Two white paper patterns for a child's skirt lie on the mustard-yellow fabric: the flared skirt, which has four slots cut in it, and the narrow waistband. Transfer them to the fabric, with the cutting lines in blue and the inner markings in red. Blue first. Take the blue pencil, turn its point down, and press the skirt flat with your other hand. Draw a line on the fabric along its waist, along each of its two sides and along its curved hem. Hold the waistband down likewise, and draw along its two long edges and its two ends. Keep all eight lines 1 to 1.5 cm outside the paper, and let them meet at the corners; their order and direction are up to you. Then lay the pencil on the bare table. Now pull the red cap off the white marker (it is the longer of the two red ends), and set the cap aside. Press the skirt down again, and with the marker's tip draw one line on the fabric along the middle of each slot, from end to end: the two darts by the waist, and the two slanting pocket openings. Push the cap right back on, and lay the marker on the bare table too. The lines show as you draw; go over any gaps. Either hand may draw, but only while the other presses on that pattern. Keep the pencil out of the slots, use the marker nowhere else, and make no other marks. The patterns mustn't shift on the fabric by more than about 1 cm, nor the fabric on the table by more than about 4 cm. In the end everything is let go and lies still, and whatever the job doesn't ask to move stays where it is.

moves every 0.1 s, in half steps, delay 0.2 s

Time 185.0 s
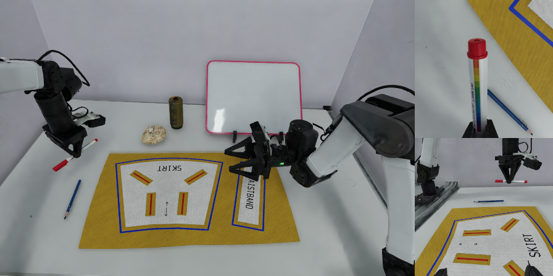C541 R520623371401502487487505599060 L413635383503600500581498441009

L437538484479490518492
L445530484479492514492
L453528483481494511492
L460526483483496511492
L467526480482496509492
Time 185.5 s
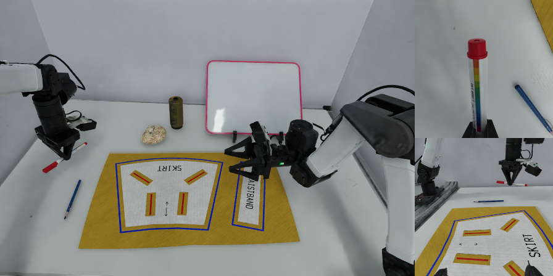C541 R520623371401502487487505599060 L404639385495600496585502447009

L469524479482498509492
L469526479481498507492
L465526479483498506492
L467526480482498504492
L474522480483498506492
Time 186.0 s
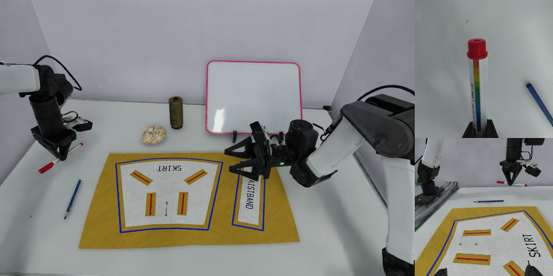C541 R520623371401502487487505599060 L401640384494600495586503449009

L480522480483500506492
L484522480483502506492
L484522480484502504492
L486522479484502504492
L487518481484500504492
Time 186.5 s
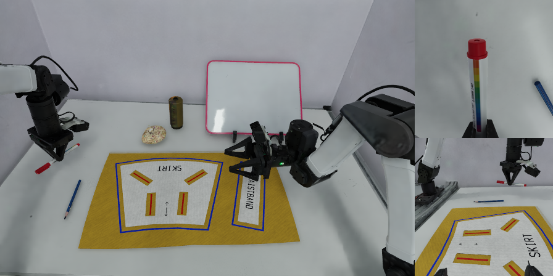C541 R520623371401502487487505599060 L399641384493600494586503450009

L491510486489500504492
L495500491494500502492
L498496494
L499494498
L500496500
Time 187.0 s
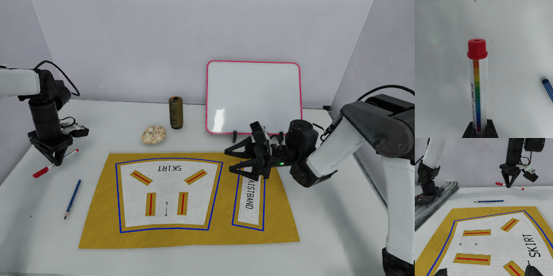C541 R520623371401502487487505599060 L397644383491599488586501449009

L500496500
L501496502
L501496502
L501496502
L501496502
L501496502
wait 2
L502506512509500497492
L504516522519502493492
L503528514518502491492
L503536503516500490492
L505532502512500491492
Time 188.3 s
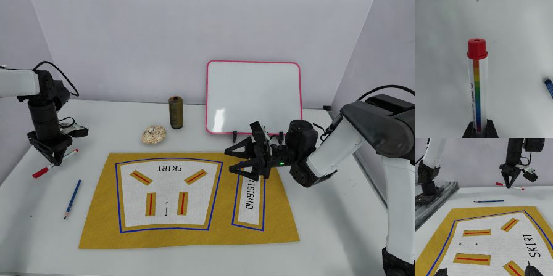C541 R520623371401502487487505599060 L397645383492599491586502449009

L508530504508500493492
L508526505506502494492
L510526503504502494492
L508528499502500495492
L509526497
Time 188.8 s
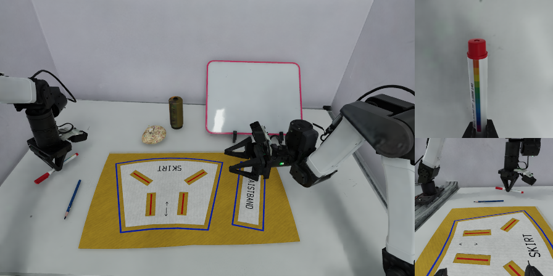C541 R520623371401502487487505599060 L396649383493600494586503449009

L509528495
L510530492498500494492
L509528490496500495492
L508524493498500494492
L508524493498500494492
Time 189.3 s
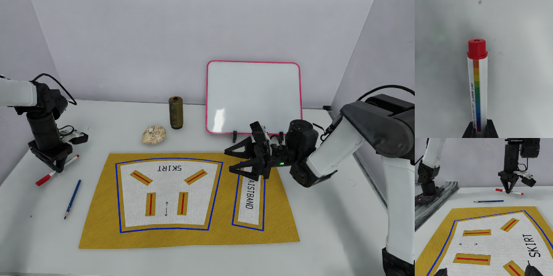C541 R520623371401502487487505599060 L396651383494600495586503449009

L508524493496500495492
L508522493496500495492
L510522492496500495492
L508522493
L506518494
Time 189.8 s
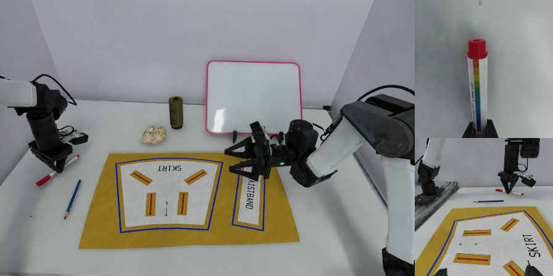C541 R520623371401502487487505599060 L396651383494600496586503449009

L505514496
L503510497
L501506497
hold
hold
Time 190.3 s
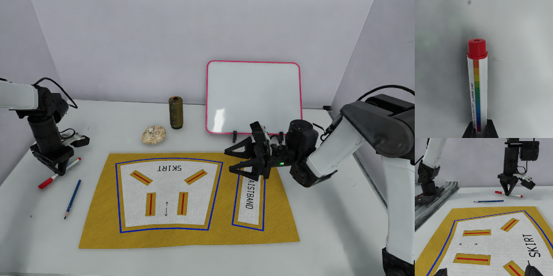C541 R520623371401502487487505599060 L397654382496600494586501449009

hold
hold
L500500500500500500522
L500500500500500500522
L500500500500500500519
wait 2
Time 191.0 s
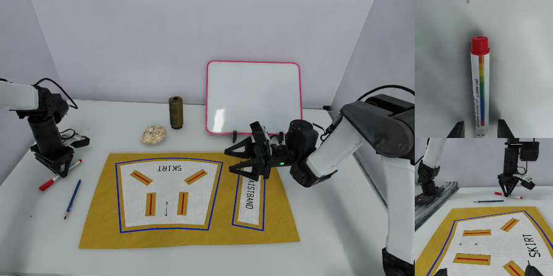C541 R520623371401502487487505599060 L397654382496600494586500449029

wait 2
L501488491496500499500
L501474480492500501500
L501450480491500499500
L501424485494500500500
L501400502500500500500
L500382517509500501500
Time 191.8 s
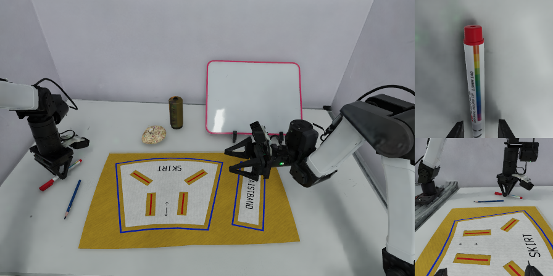C541 R520623371401502487487505599060 L397653379496599489586498449029

L500388517513500500500
L498400513513500500500
L500424506509500501500
L499444504506500500500
L501456502506500500500
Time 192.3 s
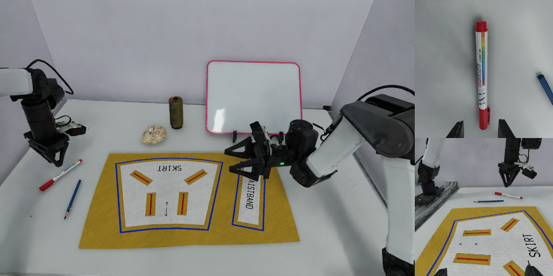C541 R520623371401502487487505599060 L397642382496600492586499449029

L499460503506500500500
L500460506509500501500
L500460506509500501500
L500462506509500501500
L500468506509500501500
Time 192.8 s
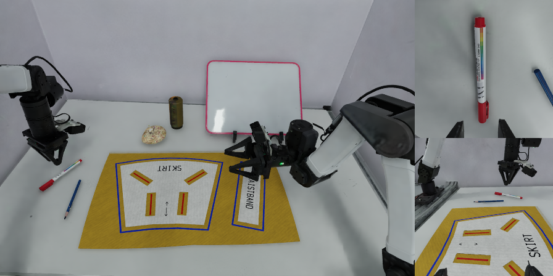C541 R520623371401502487487505599060 L397640381496600491586499449029

L499482504
hold
L500508500
L500510500
L500508500
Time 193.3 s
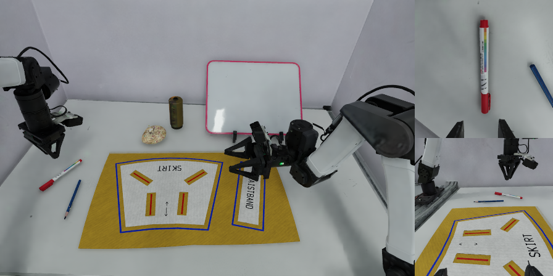C541 R520623371401502487487505599060 L397634382496600496586501449029

L500508500
L500508500
L499508498
L499508498
L499508498
L499508498
L499508498
L499508498
L499506498
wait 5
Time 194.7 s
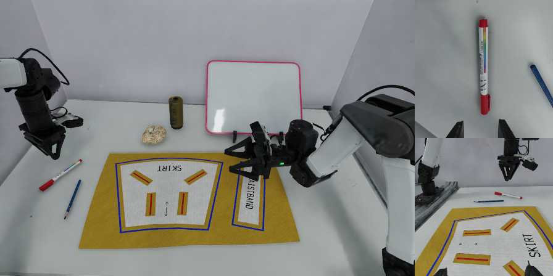C541 R520623371401502487487505599060 L397635382496600495586501449029

hold
hold
hold
hold
hold
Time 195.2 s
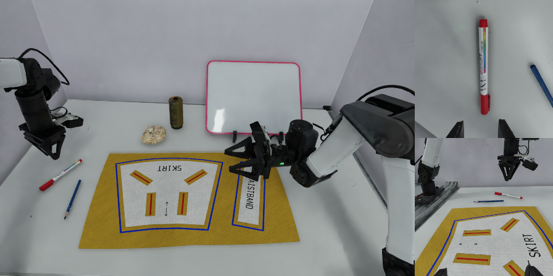C541 R520623371401502487487505599060 L397635382496600495586501449029

done
